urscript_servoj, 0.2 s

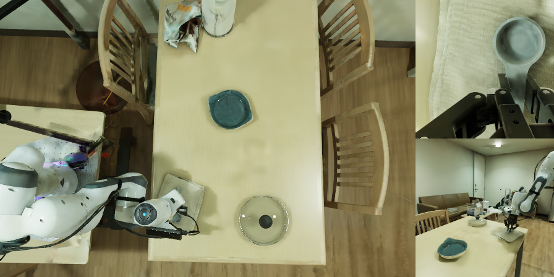R joints -25 18 13 -142 -12 170 -88, 518 -81 38, 19 -2 -98, -98 3 -19, 19. Camera 652 36 1350, -2 14 -99, 100 6 -1
servoj([-0.4309, 0.3092, 0.2355, -2.4711, -0.2137, 2.9621, -1.5293])
rq_move(200)

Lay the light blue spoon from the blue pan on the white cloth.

servoj([-0.4106, 0.2999, 0.2170, -2.4963, -0.2332, 2.9969, -1.5136])
rq_move(255)
